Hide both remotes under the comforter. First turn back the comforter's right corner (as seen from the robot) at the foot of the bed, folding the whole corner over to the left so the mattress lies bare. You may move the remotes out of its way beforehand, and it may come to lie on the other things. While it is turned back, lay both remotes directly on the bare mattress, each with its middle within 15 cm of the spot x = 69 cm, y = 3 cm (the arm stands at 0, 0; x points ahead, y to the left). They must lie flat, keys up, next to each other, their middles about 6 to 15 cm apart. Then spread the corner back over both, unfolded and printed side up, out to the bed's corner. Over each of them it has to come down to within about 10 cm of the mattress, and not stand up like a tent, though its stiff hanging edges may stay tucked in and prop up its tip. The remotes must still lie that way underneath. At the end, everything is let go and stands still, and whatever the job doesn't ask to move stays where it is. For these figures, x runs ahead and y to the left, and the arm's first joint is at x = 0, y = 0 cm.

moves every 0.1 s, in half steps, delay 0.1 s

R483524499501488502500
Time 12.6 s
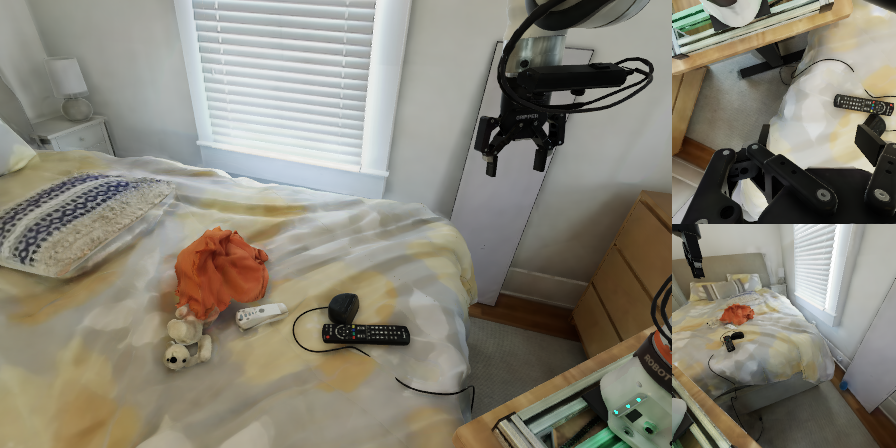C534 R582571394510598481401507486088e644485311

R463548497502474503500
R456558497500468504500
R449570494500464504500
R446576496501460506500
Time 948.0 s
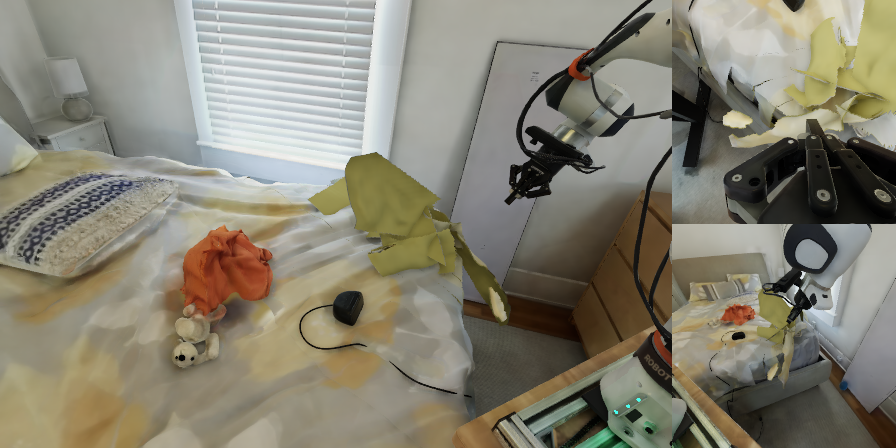C534 R620620458444581483451484586000e645495374

R487500454519442481500
R491504459517440482500
R491508463517440482500
R491508463517440482500
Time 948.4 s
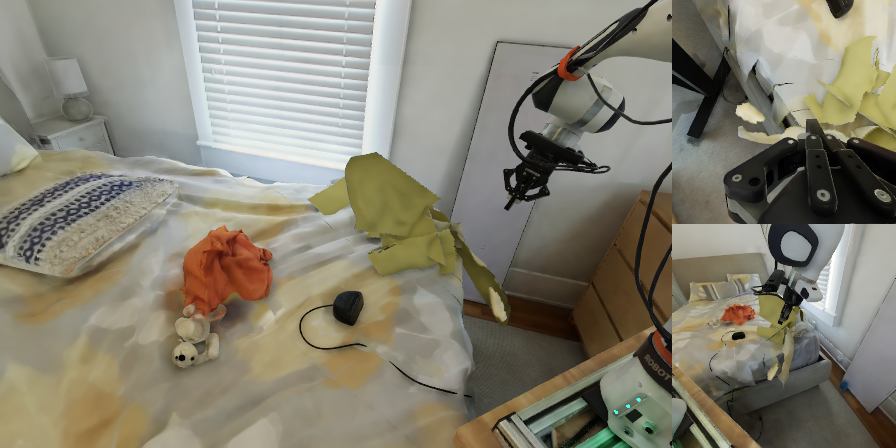C534 R616620449456586475429484568000e641492369

R490508466518440484500
R489508467518440484500
R489508471515438486500
R490508473513438487500
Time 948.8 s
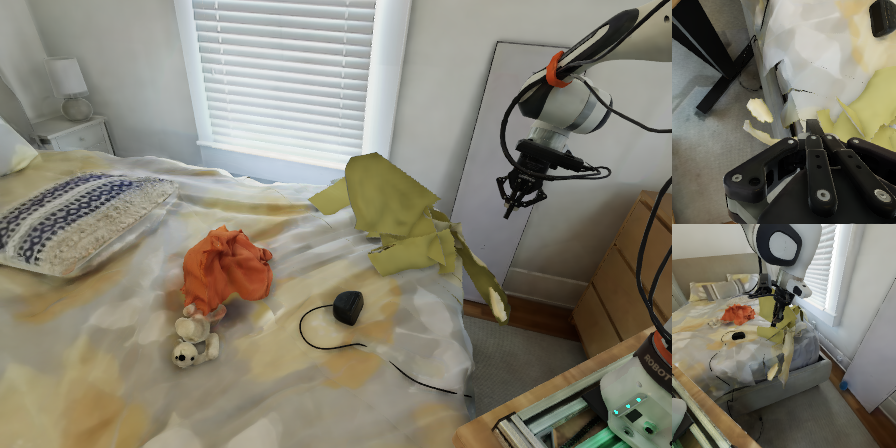C534 R613622441470590469412486545000e639490366

R490508480511438488500
R490510485510438489500
R490512487510436489500
R488512489510436489500
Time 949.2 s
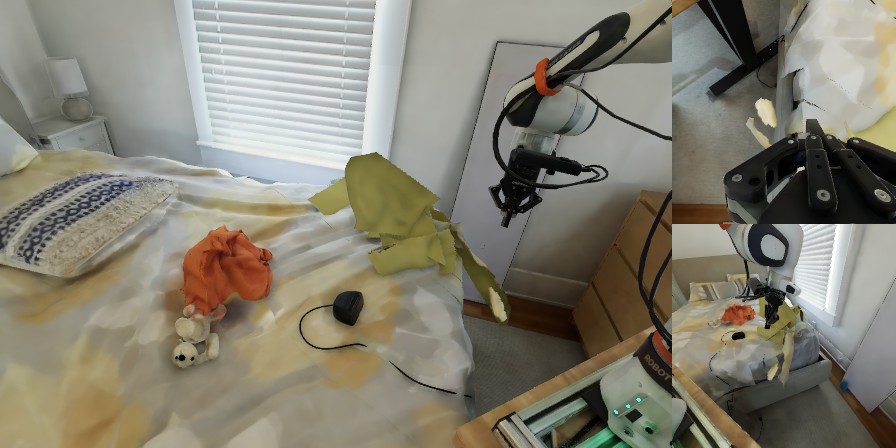C534 R610624435484592465402490519000e636489364

R486512490510436489500
R485512491508436490500
R482508494509436492500
R482508497507436493500
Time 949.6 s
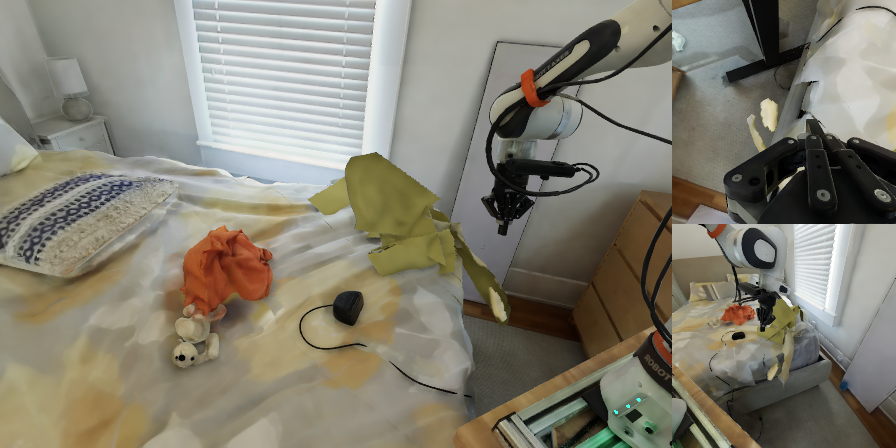C534 R607627430499593463401494490000e634489364

R482504502507436493500
R482504504506436494500
R478502507506436494500
R476502508505436492500
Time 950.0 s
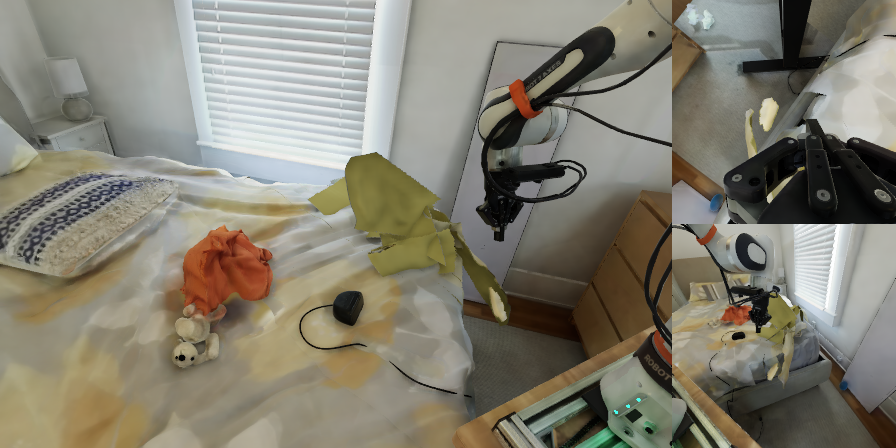C534 R604628426512593465407498462000e631489363

R475502509505436492500
R472502508505436492500
R471500511503436493500
R470500512503434493500
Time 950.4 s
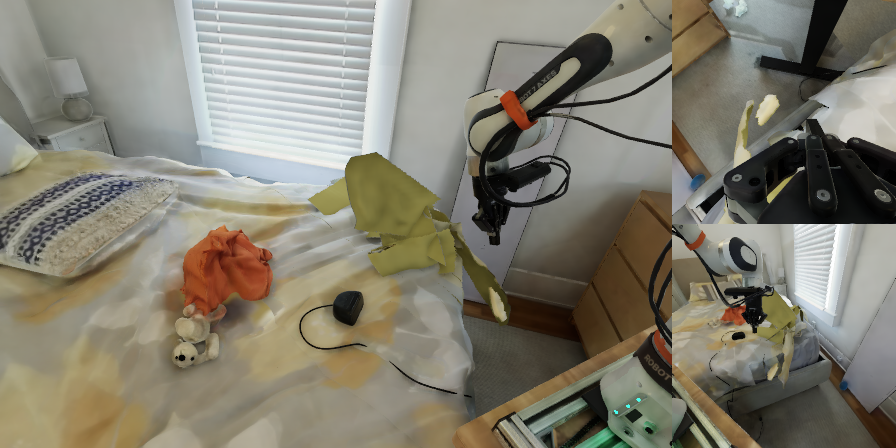C534 R601629423525592471422501438000e629489362

R466498514501434494514
R465498515501436494500
R463496516500436493505
R461496517500436493495
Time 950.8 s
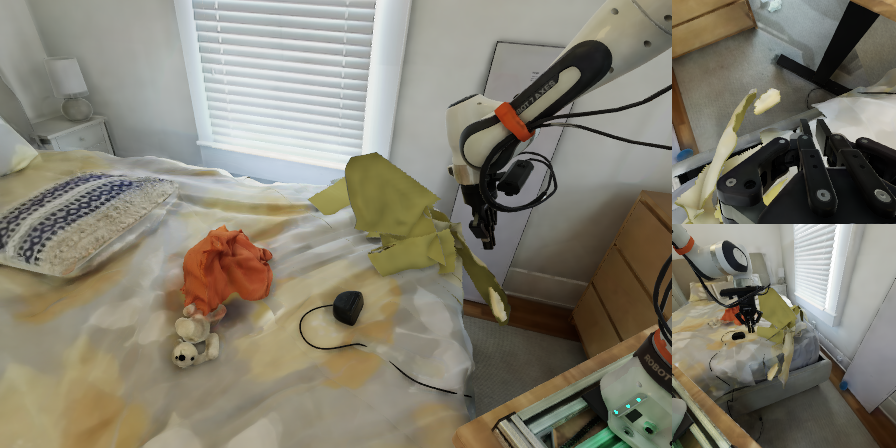C534 R597629420536591479443503418014e626489361

R458494519500436493500
R455494519499436491505
R453494520499436491510
R453494520499436491509
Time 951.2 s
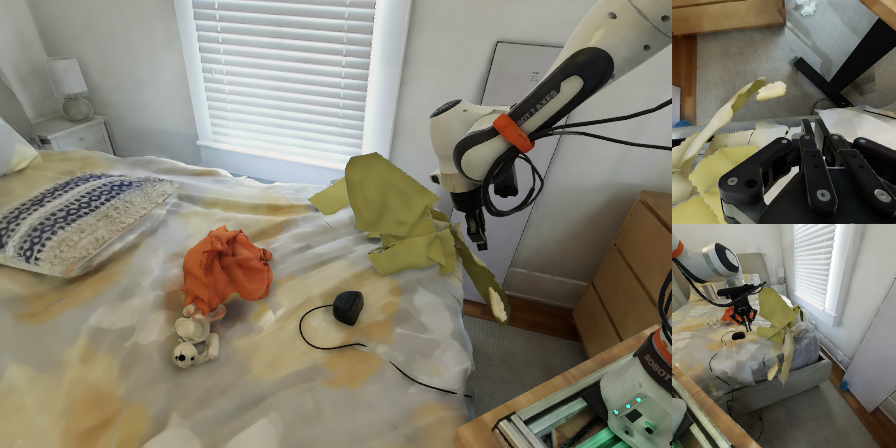C534 R592629419543590490469505405012e624489360

R453492520498436489509
R453492522497436488505
R453492522498442485509
R455492523497448483506
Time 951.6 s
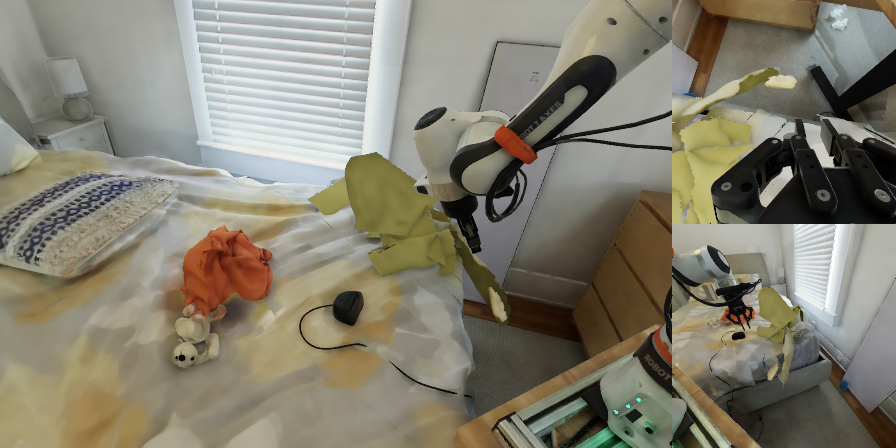C534 R587629418549587503497504400024e622489359

R458494524497456483506
R463494528498468489500
R464494532498472489505
R463492535498470489505
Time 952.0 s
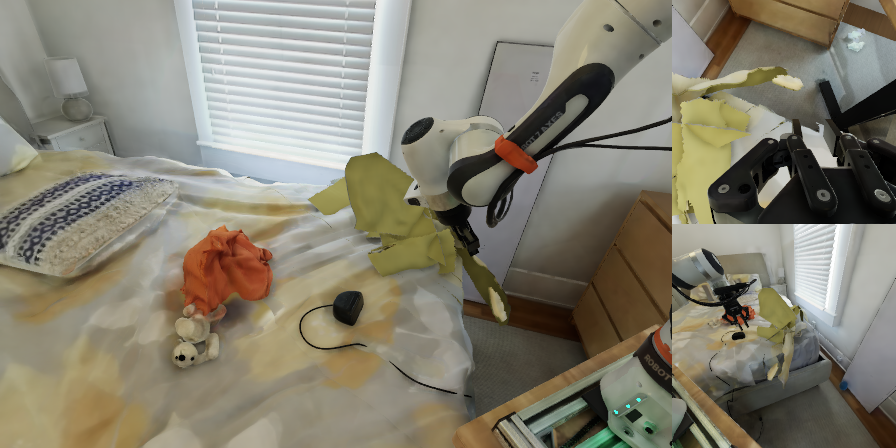C534 R584629417553584511516502401031e619490359

R458492535498468489500
R454492531498468489500
R458494531499474491500
R464494529499482494500
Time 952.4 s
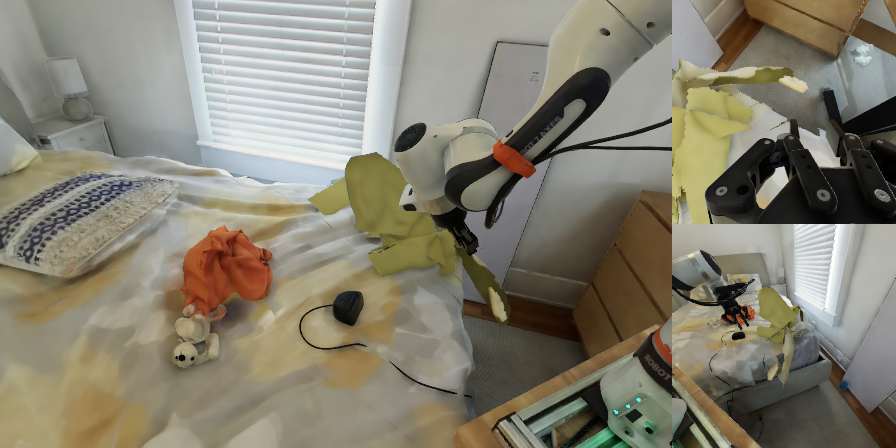C534 R582628418556581516527500404035e618491360

R470494531500486496500
R472494531501490497500
R474494533501490497500
R472494531501490497500
